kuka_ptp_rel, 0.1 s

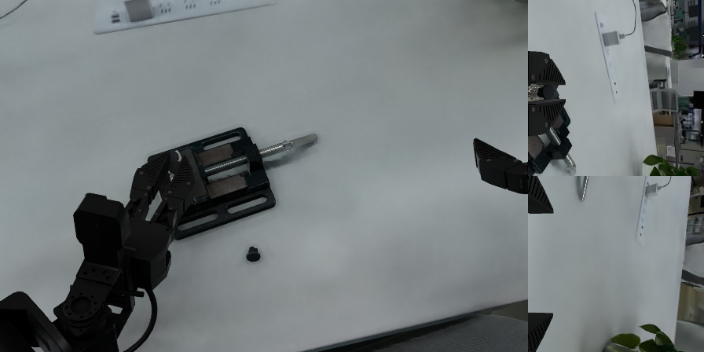R joints 4 -15 -21 -138 11 73 49, 485 -351 147, 79 21 -58, 26 -97 1, 108. L joints -43 48 -78 -102 58 -3 30, 557 54 76, 85 -41 -32, -44 -90 -2, 18. Camera 155 24 780, 46 -10 -88, -22 -98 0

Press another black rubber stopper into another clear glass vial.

L: PTP_REL {A1 -0.05, A2 0.00, A3 0.02, A4 -0.05, A5 0.04, A6 0.06, A7 0.02}
L: GRIP(10.4)
